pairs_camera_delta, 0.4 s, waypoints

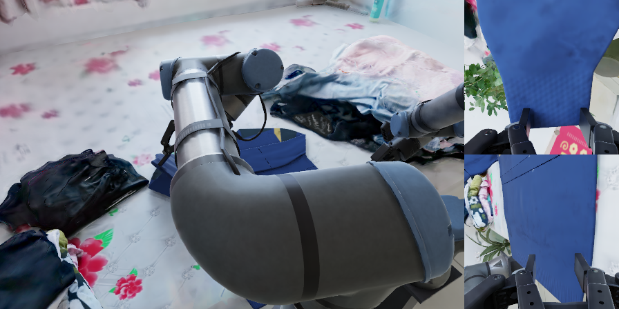R 428 62 1077, -78 62 7, 47 51 72, 42. L -133 39 738, -64 77 0, 77 64 -1, 51. Camera 866, 0 -75 -66

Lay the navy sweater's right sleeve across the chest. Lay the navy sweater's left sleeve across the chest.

R: position x=+0 y=+0 z=+0 grip=-1 | L: position x=+71 y=-125 z=+77 rotation rx=+0.8 ry=+14.0 rz=+5.4 grip=-40
